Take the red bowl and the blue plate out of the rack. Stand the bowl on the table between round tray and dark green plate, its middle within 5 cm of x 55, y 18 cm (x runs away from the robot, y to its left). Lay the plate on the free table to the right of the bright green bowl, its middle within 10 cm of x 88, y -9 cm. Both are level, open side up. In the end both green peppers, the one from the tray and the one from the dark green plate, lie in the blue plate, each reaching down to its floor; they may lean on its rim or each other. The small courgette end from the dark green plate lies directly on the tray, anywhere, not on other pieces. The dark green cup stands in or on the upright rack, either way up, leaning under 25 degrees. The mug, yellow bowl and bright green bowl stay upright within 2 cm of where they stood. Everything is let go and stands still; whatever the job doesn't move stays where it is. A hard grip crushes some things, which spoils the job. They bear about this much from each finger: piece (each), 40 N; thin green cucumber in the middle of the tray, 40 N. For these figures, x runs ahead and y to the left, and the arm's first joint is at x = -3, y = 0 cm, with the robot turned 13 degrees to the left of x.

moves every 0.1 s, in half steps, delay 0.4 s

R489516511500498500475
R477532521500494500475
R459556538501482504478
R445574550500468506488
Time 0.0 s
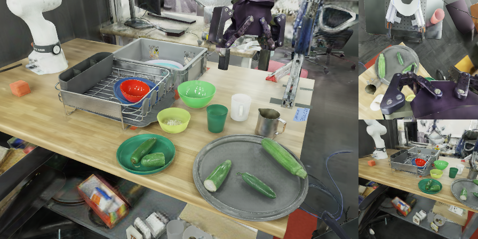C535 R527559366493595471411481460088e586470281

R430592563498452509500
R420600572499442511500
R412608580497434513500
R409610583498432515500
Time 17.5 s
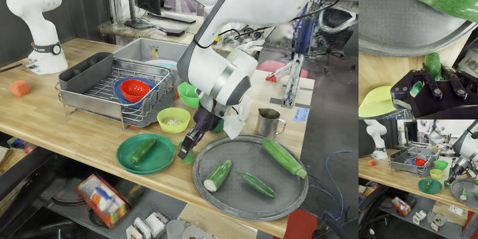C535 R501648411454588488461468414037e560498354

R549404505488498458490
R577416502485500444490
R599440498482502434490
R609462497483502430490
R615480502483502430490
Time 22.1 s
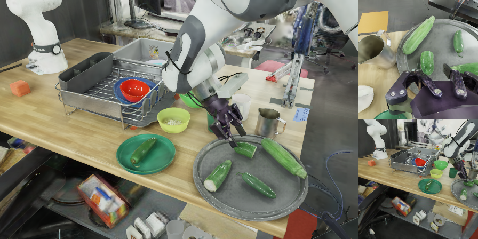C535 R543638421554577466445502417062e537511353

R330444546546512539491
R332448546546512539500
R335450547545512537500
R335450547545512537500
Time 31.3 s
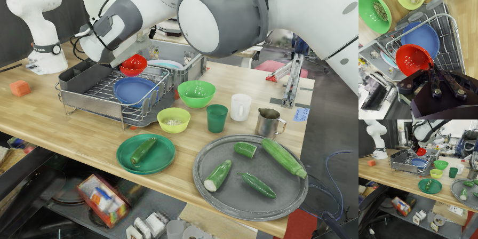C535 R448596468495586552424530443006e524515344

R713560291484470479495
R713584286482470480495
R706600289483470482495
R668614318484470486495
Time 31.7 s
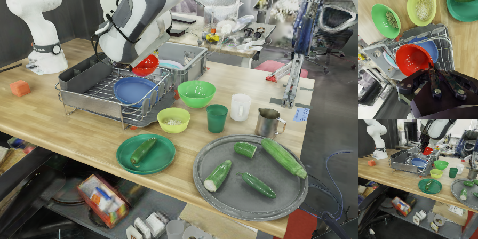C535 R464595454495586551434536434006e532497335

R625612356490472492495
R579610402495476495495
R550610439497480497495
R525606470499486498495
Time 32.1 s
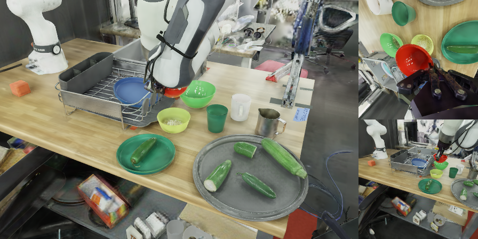C535 R492610430500589545450539423006e541485327

R511602493502492499495
R504586505
R500570515
R496548522507502502495
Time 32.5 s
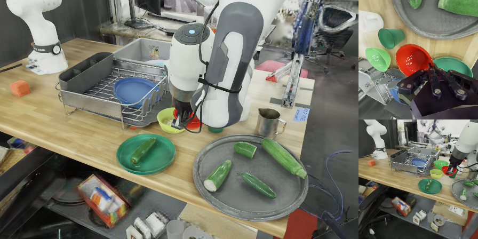C535 R502628416498591541461536416006e538487327

R492530525507504504495
R493510527507506504495
R496498524507506502495
R501494518505506503495
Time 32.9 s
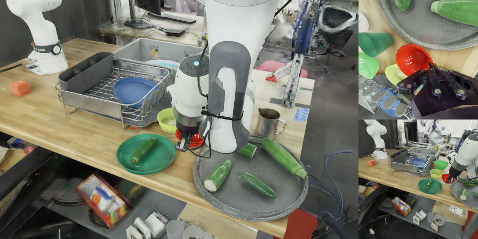C535 R504642413497592539464536414006e530495331

R502494516505506503495
R502494516505506503495
R502494516505506503495
R499494513505504503495
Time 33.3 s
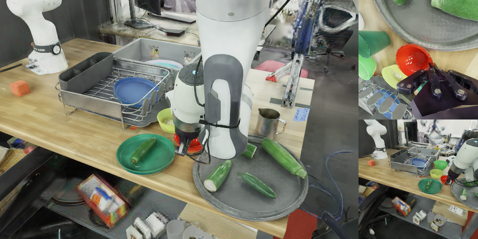C535 R503645415497592540464537414006e527499332

R498494509
R497494505
R499494502
R500496500
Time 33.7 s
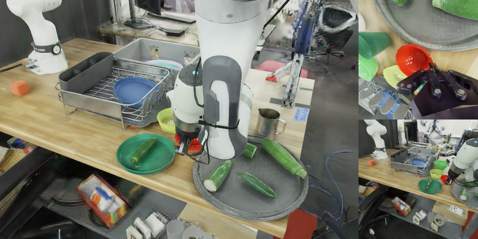C535 R503645416497591541462537415006e526499332

hold
hold
hold
hold
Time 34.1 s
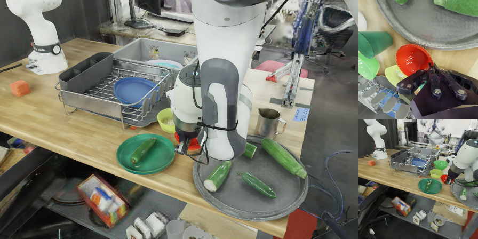C535 R503644417497590543462538416006e525500331

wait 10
R501498498498500501525
R501498498498500501525
R501498498498500501523
R501498498498500501514
R501498498498500501505
hold
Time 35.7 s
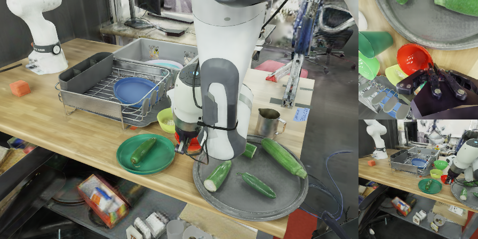C535 R503644417497590543462538416017e525500331

R502486491
R503472487
R503448474
R507426465
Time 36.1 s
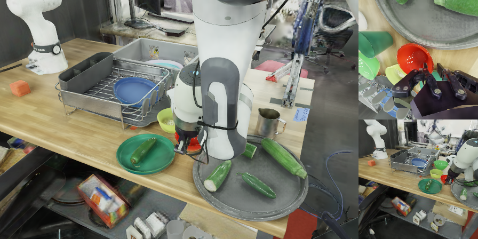C535 R503644417496590542461538416031e526499331

R501396456499502498500
R496372454501506502500
R465362478500512508500
R439362504500518515500
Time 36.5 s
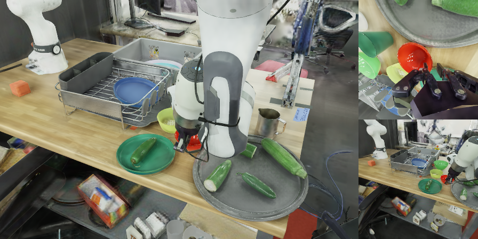C535 R502639415495591542460537416030e529494329

R410392549501526518500
R391426586502530522500
R377464618502530522500
R372496638501530520500
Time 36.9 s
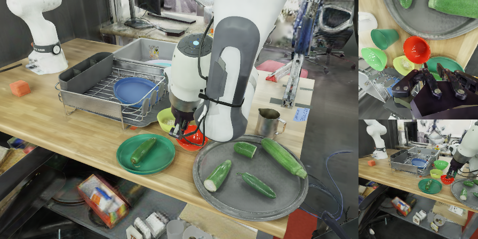C535 R498621412493590543455536418030e538484322

R369518650501528518500
R363532653503528518500
R362542649503526518500
R361546644501526518500
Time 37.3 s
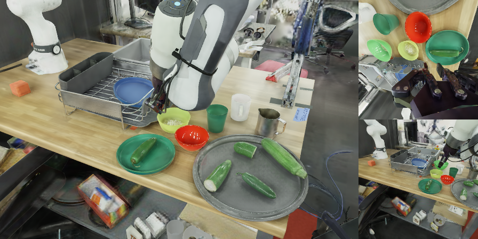C535 R482607423487589544439528426030e542483323

R368550633501526518500
R377552627501526518500
R392558612502522516500
R401562601502518514500
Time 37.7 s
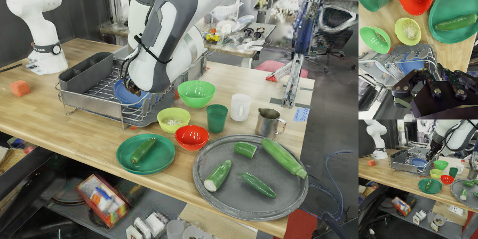C535 R465606442483587547428522435030e534493333

R415570585501514510500
R427574574500510506500
R442576555499506504500
R453576542
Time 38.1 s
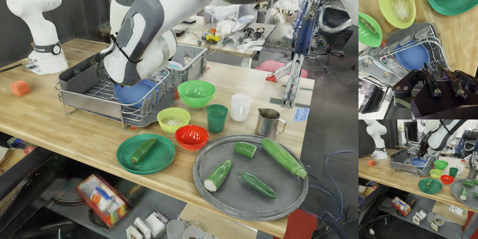C535 R452608458481584550419516443030e527507341

R463564525
R470554512
R474544503
R477540498
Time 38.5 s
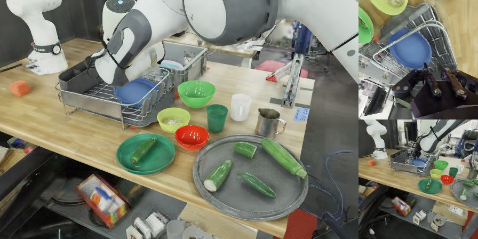C535 R446613467481584551417514446030e524518347

R480540495
R482536495
R487528497
R491516498
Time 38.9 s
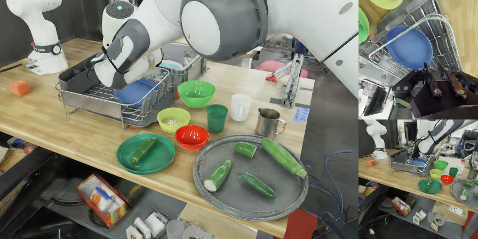C535 R444615469480584551417514446030e523524349

R496504499
R500494500
R502492499
R506494498
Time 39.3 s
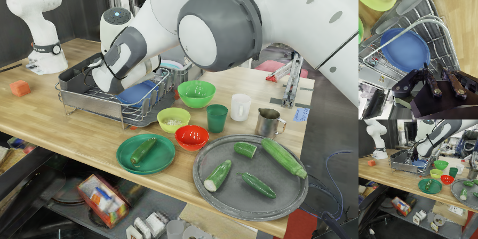C535 R442620469480584550417513446030e523527350

R508496498
R508498498
R507498496
R505498495
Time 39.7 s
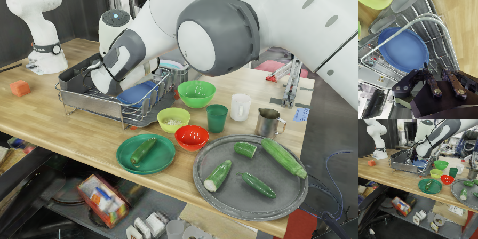C535 R441620469480584551417512446030e522529350

R505498495
R505500495
R505500495
R505500495
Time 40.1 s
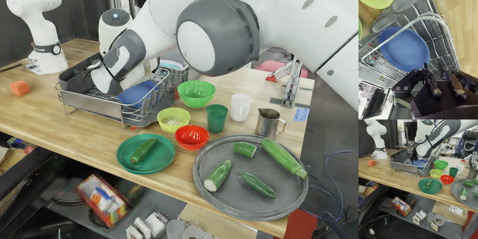C535 R441620469480584551417513446030e522529350

R503498495
R503498495
R501498498
hold
hold
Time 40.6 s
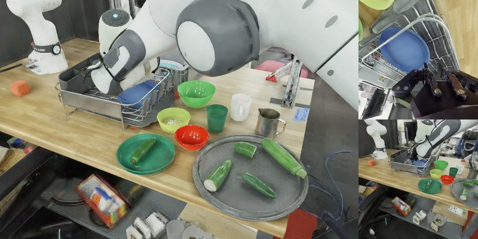C535 R442620469481584551417513446030e522528350

hold
hold
hold
R491512513
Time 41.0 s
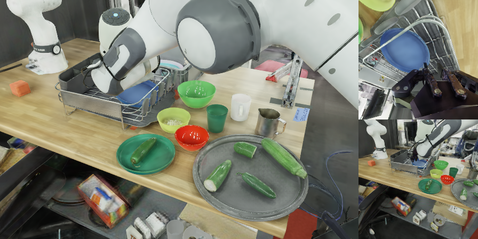C535 R442619468481584551417513447030e522528349

R486526525
R482540534
R479552543
R478554548
R478554549
R479546545
R478538541
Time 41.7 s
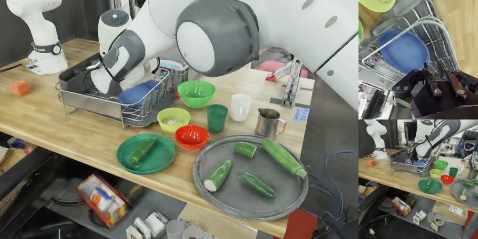C535 R442622469482585550417514447030e522531350

R482526534
R485516527
R491512519
R495512512
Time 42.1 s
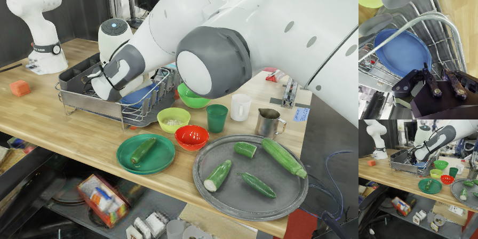C535 R441629473483585550416514447030e522540353

R496512509
R496510509
R496510509
R496510509
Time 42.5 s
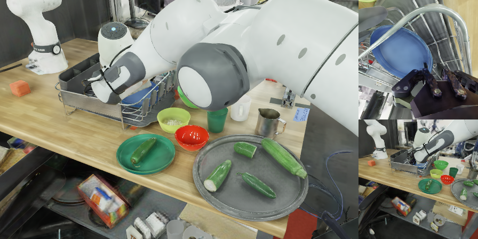C535 R440630474482584551417515447030e522544354

R496510509
R496510509
R497510511
R497506511
R496504509
R495500505
R494498502
R496498499
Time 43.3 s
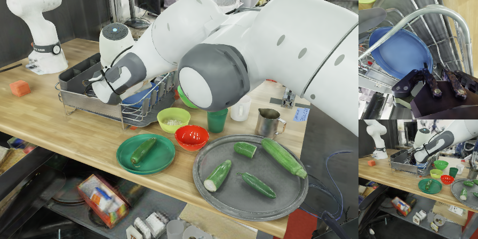C535 R440631475481584550416513447030e523546354

hold
hold
hold
hold
